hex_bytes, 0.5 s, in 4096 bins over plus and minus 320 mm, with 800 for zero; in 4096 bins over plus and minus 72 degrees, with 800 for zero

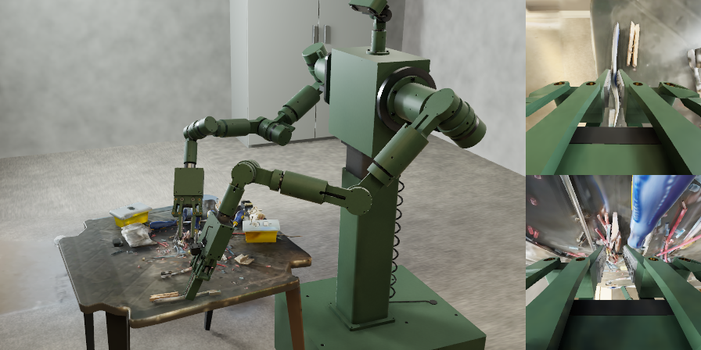R -240 839 1759, -1 78 -62, 100 0 -1, 27. L -188 836 1400, -40 90 -15, -34 0 94, 10. Camera 860, 0 34 94, 100 0 0

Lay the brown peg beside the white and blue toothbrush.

8087FB7F9800800800AF97FB7FF80A800800800ECD
